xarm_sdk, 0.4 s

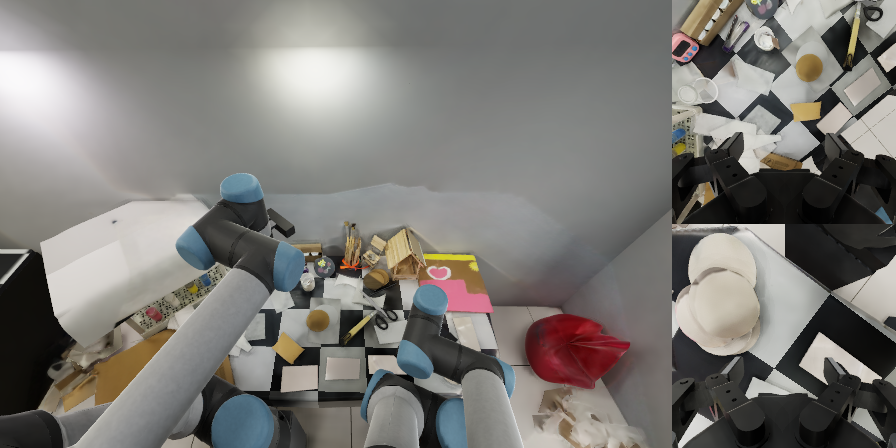R 220 -194 55, -5 -4 -100, -58 82 0, 85. L 327 219 301, -3 0 -100, -68 -73 3, 85. Camera -102 21 962, 68 2 -74, 2 -100 -1
right.set_servo_cartesian([220.4, -194.0, 54.8, -179.9, -3.7, -144.7])
right.set_gripper_position(849)
left.set_servo_cartesian([327.5, 219.0, 301.3, 178.5, 1.3, -43.0])
left.set_gripper_position(849)

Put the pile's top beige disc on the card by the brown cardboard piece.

right.set_servo_cartesian([218.1, -254.6, 58.6, -176.8, -4.0, -184.5])
right.set_gripper_position(850)
left.set_servo_cartesian([327.5, 219.0, 301.2, 178.5, 1.3, -43.0])
